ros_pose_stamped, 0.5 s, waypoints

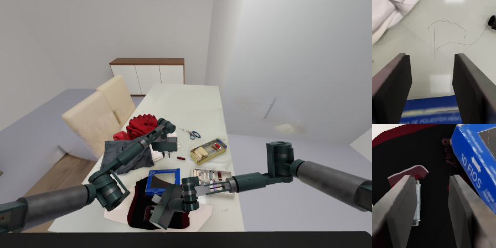R 311 137 100, 26 56 -79, 91 -40 2, 23. L 601 122 75, -1 0 -100, -4 -100 0, 30. Base. Camera 104 0 780, 76 -1 -66, 0 -100 0
right_pose: {position: {x: 0.3110, y: 0.1366, z: 0.0996}, orientation: {x: -0.790, y: -0.518, z: -0.277, w: 0.171}}
right_gripper: {position: 0.0232}
left_pose: {position: {x: 0.6015, y: 0.1223, z: 0.0748}, orientation: {x: 1.000, y: -0.018, z: -0.004, w: 0.001}}
left_gripper: {position: 0.0297}
base: {forward: 0.0000, left: 0.0000, turn_left: 0.000}

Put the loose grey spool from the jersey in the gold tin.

right_pose: {position: {x: 0.2901, y: 0.1405, z: 0.0963}, orientation: {x: -0.785, y: -0.526, z: -0.275, w: 0.180}}
right_gripper: {position: 0.0302}
left_pose: {position: {x: 0.6016, y: 0.1225, z: 0.0750}, orientation: {x: 1.000, y: -0.018, z: -0.004, w: 0.001}}
left_gripper: {position: 0.0300}
base: {forward: -0.0001, left: 0.0000, turn_left: 0.000}
